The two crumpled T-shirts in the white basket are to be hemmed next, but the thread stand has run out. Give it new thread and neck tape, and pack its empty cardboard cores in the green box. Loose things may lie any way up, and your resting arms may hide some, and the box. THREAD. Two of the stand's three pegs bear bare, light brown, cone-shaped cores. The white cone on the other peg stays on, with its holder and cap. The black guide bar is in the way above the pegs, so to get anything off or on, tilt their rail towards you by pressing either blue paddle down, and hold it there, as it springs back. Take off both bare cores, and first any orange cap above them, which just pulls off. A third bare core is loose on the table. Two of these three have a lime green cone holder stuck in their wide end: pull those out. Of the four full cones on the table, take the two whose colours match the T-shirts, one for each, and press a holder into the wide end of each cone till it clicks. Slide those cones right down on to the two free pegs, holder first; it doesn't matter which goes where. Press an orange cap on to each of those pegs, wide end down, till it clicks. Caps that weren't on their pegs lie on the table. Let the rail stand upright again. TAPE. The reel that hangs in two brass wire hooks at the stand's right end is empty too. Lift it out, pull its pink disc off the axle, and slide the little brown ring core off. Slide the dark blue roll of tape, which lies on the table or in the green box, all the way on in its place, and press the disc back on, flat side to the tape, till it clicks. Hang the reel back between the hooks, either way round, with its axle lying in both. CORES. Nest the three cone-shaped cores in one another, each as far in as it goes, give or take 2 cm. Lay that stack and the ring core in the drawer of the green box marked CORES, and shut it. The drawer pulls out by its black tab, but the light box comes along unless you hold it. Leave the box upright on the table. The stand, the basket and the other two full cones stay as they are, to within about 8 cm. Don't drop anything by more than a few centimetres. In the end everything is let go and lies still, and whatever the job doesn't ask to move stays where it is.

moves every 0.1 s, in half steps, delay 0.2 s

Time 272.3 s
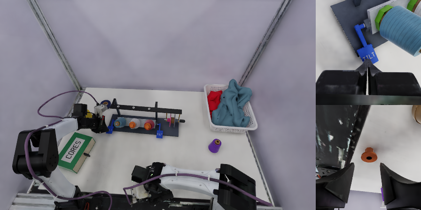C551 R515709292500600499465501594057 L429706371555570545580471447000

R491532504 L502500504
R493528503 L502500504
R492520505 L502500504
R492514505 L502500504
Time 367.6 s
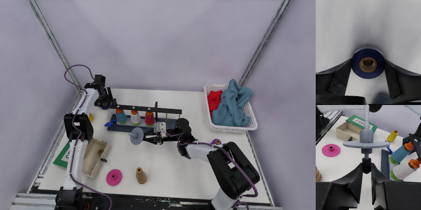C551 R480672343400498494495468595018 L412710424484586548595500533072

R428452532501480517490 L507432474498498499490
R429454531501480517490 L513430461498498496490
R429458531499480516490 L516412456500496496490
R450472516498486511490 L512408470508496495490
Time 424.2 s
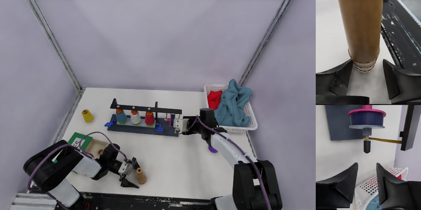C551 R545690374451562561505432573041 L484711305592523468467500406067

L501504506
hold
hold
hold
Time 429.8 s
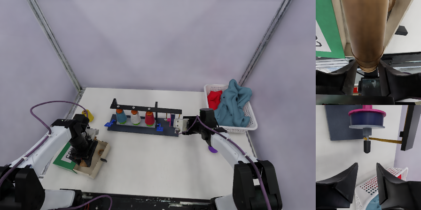C551 R545690374451562561505432573041 L417692316503600494599496486045

L486484491495496508490
L489486491494496506490
L493490493495498504490
L495496492
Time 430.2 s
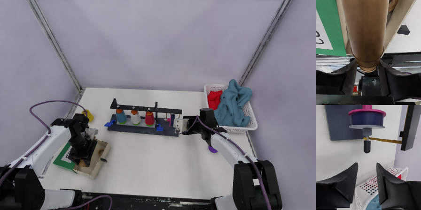C551 R545690374451562561505432573041 L416691316501600493599498487045

L498498496
hold
hold
hold
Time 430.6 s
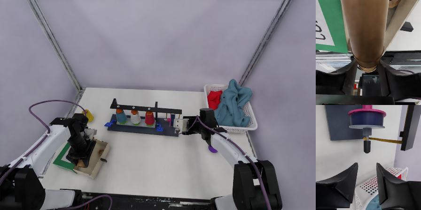C551 R545690374451562561505432573041 L415690315499600491599499488045

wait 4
L500524500
L498544496
L499548494
L499556490496500500490
L500552496
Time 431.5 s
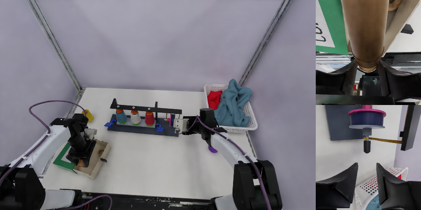C551 R545690374451562561505432573041 L415693315500600491599499488045

L501552498
L500540496
L500534496498502499490
L500530496
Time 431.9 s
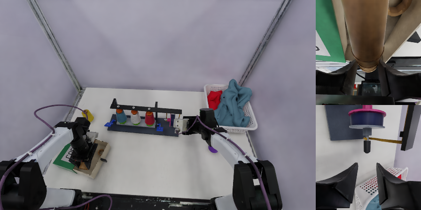C551 R545690374451562561505432573041 L415699315499599490599499488045

L500534493
L500534488
L500534488496502500490
L500532488
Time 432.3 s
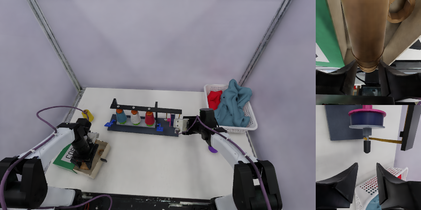C551 R545690374451562561505432573041 L415702316499599490599499488045

L500528488
L500522488
L500516488
L500514488
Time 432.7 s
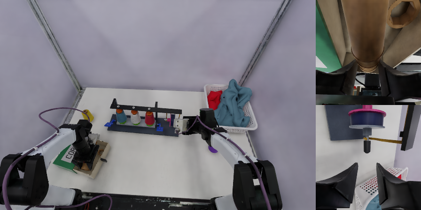C551 R545690374451562561505432573041 L415704316499599490599499488045

L500514486
L500514486
L501510487
L500506493
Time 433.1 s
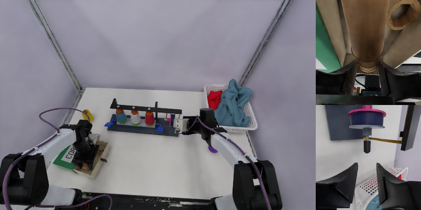C551 R545690374451562561505432573041 L415705315499599489599499488045

hold
hold
hold
hold
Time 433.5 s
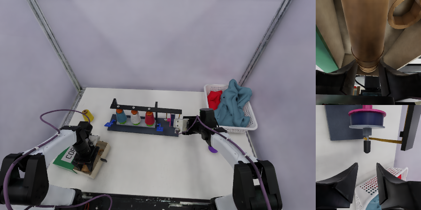C551 R545690374451562561505432573041 L414706314499599488599499488045

hold
R472502487497500508495 L500500500499500502514
R446506473493502515495 L500500500499500502511
R426510460490504520500 L500500500499500502510
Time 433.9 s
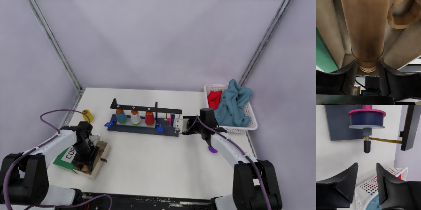C551 R545690374451562561505432573040 L414706314499599488599499488045

R426502463490504520500
R427490466492508521500
R429482470494510525500
R422486463493512526500
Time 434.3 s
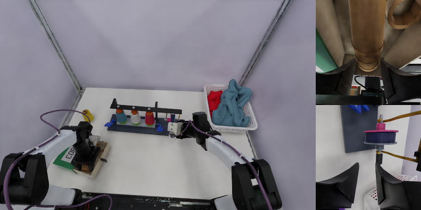C551 R534695368446563556508438578037 L414706314499599488599499488056

R438488468493510522500
R435486471495510523500 L500480500
R432484474497510524500 L500462500
R418486465496508526500 L500444500
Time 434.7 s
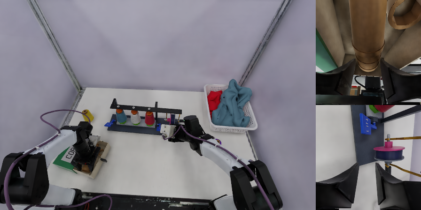C551 R524696362442562553515444581037 L414706314499599488599499488056

R433484475498508522500 L501446506
R434482477497508524500 L498442506
R431484478497508524500 L495440504
R418488469496506526500 L494434506503498499500
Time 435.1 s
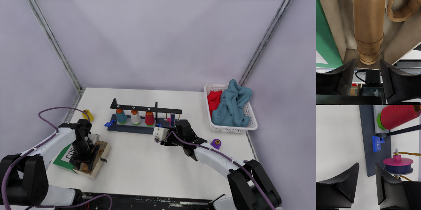C551 R512696356437558552521448583037 L414700315499599487599499488056

R431492475496506521500 L494444506
R432498476495506523500 L478458519508496498500
R431498478494508525500 L460470534508494498500
R417498471493506526500 L448474552511494497500
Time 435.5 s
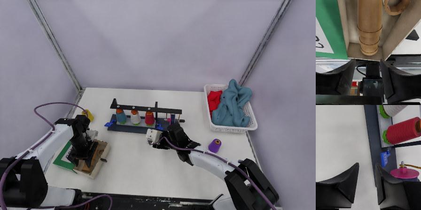C551 R502696352432554550524452584037 L414694316499599488599500488056

R429494477495506523500 L457480549511498497500
R428492479497506524500 L459486550511502497500
R427488480497508524500 L456486555513502499500
R414492472496506526500 L446484570515500498500
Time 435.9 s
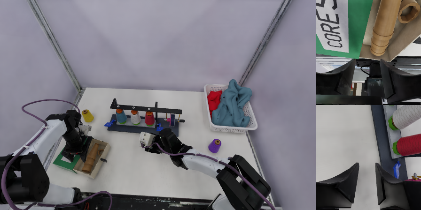C551 R491698347428550548527458586037 L407692321500600490600499494056

R429490477495504523500 L457486561515500498500
R427484480497506527500 L457488561515500498460
R422476484498508529500 L454486561515500498460
R406476476499506532500 L446484575518498497460
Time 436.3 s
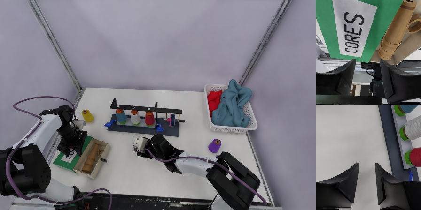C551 R481701341424547545530463588037 L400691328500600494600499496045

R420474480499504528500 L456486562517498496482
R417464486498504529500 L476490542514502497488
R412456490496504533500 L496490526511504497500
R396456482493502538500 L502490520509504496500
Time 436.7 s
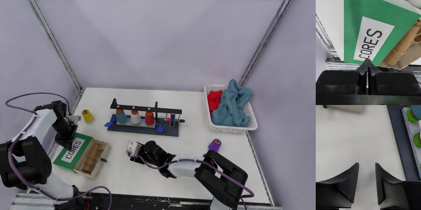C551 R470704335421544543532470590037 L392691335500600497600500498000

R414464483494500532500 L503490518509502496500
R415470477490498531500 L503490518509502496500
R417468478486496534500 L503490518509502496500
R410466474483494534500 L503490518509502496500
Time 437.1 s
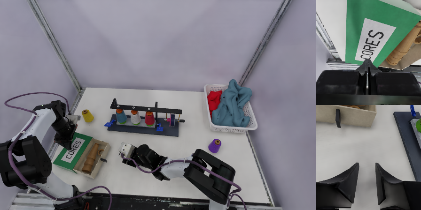C551 R461706331417540540533477592037 L392691335500600497600500498000

R422466474485494531500 L501492513507502497500
R429466474486492529500 L500496507
R437462477489492529500 L501498503
R437464479490492527500
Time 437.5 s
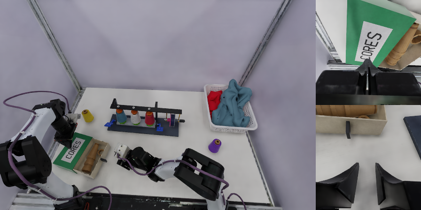C551 R453707328414536535533487593037 L393689337502600500600498497000

R443466478492492524500
R448464481493492522500
R451462484494494520500
R455462486494494520500
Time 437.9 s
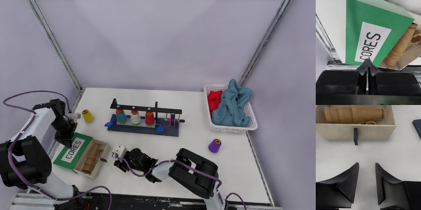C551 R448708325411533531531494595037 L393689337502600500600498497000

R455464486494494520500
R456466484495494518500
R459466486497494517500
R464464489499496516500
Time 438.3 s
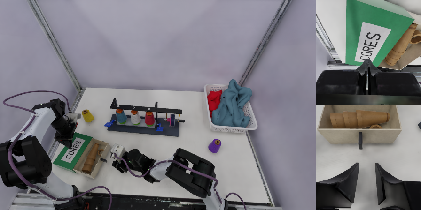C551 R445708324409531529530498595037 L393689337502600501600498497000

R469460492500496514500
R473462495500498514500
R473464495501498513500
R473464495501498513500
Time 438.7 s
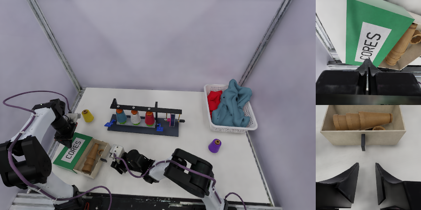C551 R444708323409530528529500596037 L393689337502600501600498497000

R476466497503498511500
R485478498502498508500
R496492500
hold
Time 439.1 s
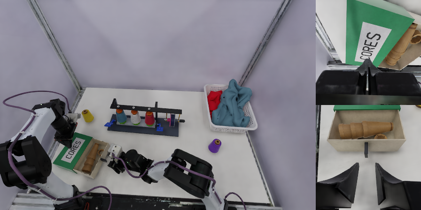C551 R440704322407525527528500596037 L393689337502600501600498497000

hold
R502504501
R502504501
R503504502
